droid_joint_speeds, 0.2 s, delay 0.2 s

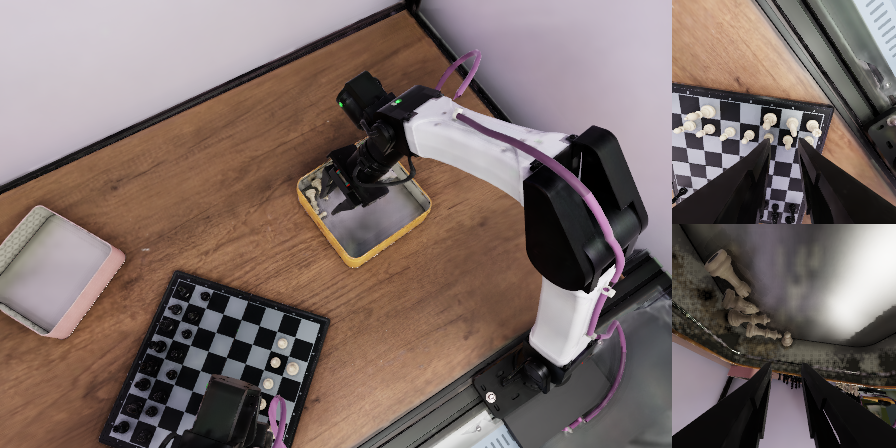R joints 7 116 84 -47 -33 93, 400 -162 67, 8 55 -83, -99 -8 -15, 30. L joints -48 76 49 -59 10 82, 123 123 81, -9 -16 -98, -76 64 -3, 27. Camera 152 -9 750, 29 -19 -94, -52 -86 2

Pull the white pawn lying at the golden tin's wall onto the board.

[0.02, 0.04, -0.03, 0.09, 0.00, 0.02, 0.65, 0.83, -0.19, 0.04, -0.13, 0.31, 0.16, 0.67]
